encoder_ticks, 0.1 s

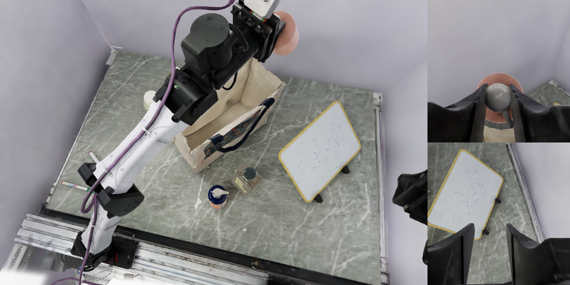R joints -13 66 93 -56 1 0, 290 -374 384, 85 -21 -48, -24 -97 0, 44. L joints -35 133 153 -11 -4 5, 545 -62 462, 84 -52 16, -51 -86 -8, 29. Camera 127 -34 811, 35 10 -93, 22 -98 -2
1903,2799,3107,1408,2059,2050,44,1647,3565,3786,1926,2006,2108,29

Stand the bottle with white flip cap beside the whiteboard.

1903,2799,3107,1408,2059,2050,44,1578,3529,3766,1959,2075,2109,0
